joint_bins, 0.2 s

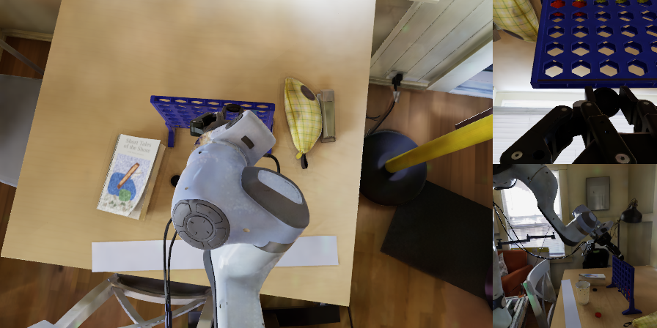R joints 27 4 -26 -133 -57 173 66, 635 57 278, 62 -11 -77, 15 99 -2, 30. Camera 420 41 968, 16 -1 -99, -6 -100 0

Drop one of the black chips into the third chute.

128 132 128 132 127 130 130 1
